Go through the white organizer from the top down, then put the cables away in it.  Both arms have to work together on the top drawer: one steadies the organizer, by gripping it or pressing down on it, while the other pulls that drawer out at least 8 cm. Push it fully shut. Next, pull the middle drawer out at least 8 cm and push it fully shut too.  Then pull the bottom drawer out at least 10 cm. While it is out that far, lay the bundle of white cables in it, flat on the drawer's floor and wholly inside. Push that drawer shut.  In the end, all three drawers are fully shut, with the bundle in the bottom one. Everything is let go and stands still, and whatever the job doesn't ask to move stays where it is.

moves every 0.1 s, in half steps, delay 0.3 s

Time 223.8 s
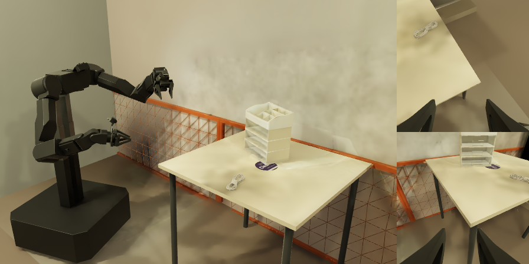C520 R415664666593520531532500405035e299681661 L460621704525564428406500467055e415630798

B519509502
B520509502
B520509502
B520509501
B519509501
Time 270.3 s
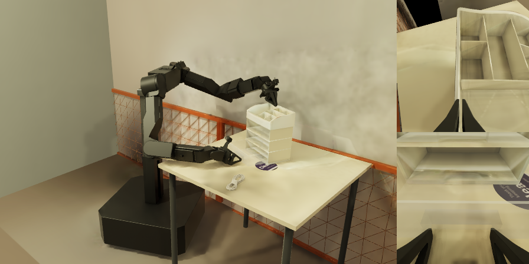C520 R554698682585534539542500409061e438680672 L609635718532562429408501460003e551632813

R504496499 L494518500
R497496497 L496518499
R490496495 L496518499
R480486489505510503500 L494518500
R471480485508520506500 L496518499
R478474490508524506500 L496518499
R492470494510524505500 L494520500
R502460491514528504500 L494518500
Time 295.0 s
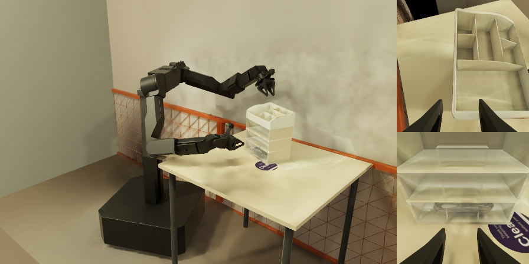C520 R559677684589522540541500409035e442679672 L603623731528567431409497460039e553628823

R494494495 L499466502496502495500
R494494495 L501468504496500495500
R497496497 L501466504496500495500
L501472504
L499482504
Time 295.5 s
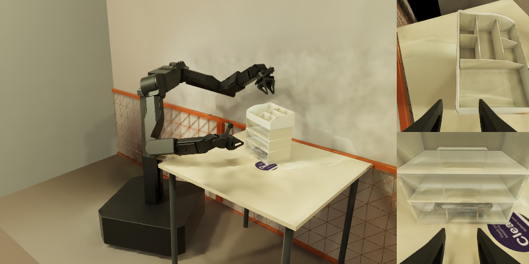C520 R558676683589522540541499409035e441679671 L602620731529566431408499460039e554625825

L499492502
hold
hold
hold
hold
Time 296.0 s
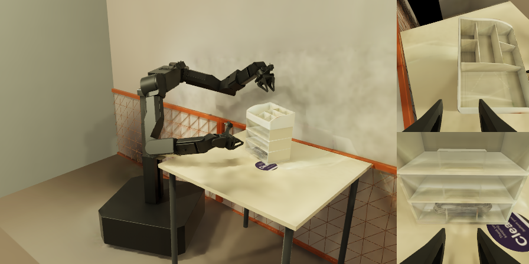C520 R558676683589521540541499409035e441679671 L602617731530565430408500460039e554624825

hold
hold
hold
hold
hold
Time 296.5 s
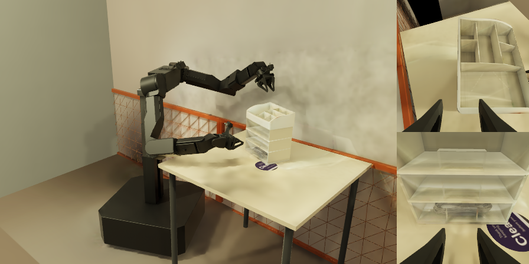C520 R558676683589521540541499409035e441679671 L602617731530565430408500460039e554624825

hold
hold
hold
hold
hold
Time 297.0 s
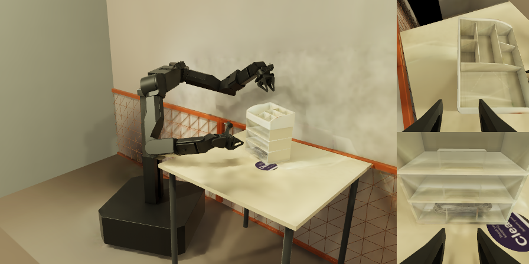C520 R558676683589521540541499409035e441679671 L602617731530565430408500460039e554624825

done
